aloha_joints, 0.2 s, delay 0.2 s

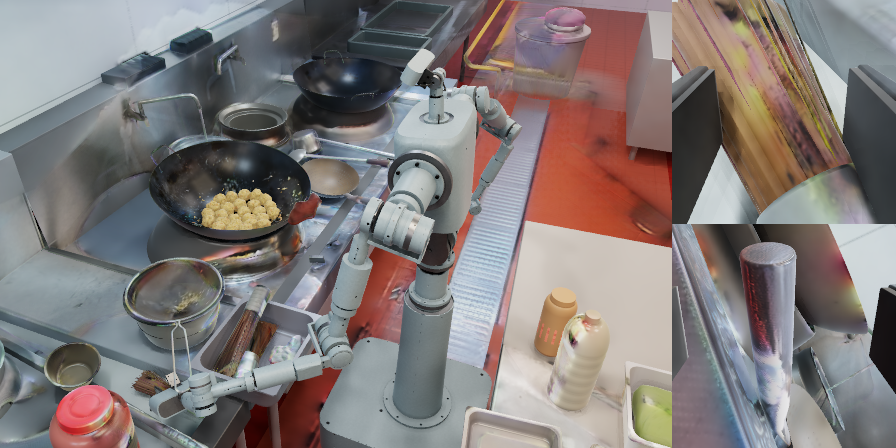R joints 84 -35 -146 -66 -143 76 121, 232 -507 116, 82 56 9, 17 -39 91, 71. L joints -106 -81 52 -73 -58 69 84, 573 595 57, 75 -41 -52, -51 -86 -6, 46. Camera -288 1453 1381, 31 -77 -56, -93 -37 0
[-1.851, -1.410, 0.900, -1.279, -1.010, 1.213, 1.471, 0.52, 1.467, -0.604, -2.543, -1.146, -2.498, 1.334, 2.117, 0.81]

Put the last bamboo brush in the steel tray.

[-1.834, -1.396, 0.908, -1.292, -1.014, 1.203, 1.552, 0.74, 1.467, -0.604, -2.543, -1.146, -2.498, 1.334, 2.117, 0.80]
